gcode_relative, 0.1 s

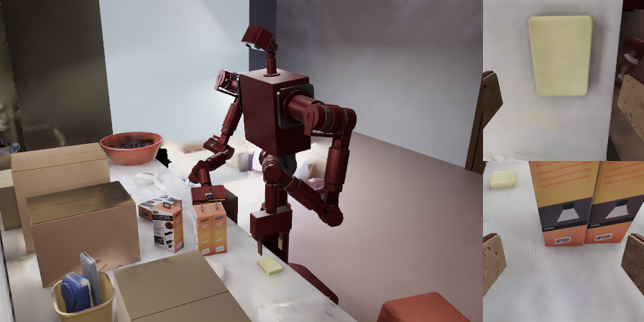R 342 70 76, 21 88 -42, 97 -24 -1, 74. L 257 401 82, 0 0 -100, -100 1 0, 74. Base. Head 0 60. Camera 925 1548 889, -41 -85 -34, -90 44 0

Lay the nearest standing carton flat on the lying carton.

T1 G91 G1 X1.0 Y5.3 Z-3.3 A-0.2 B-0.5 C0.4 S74.0
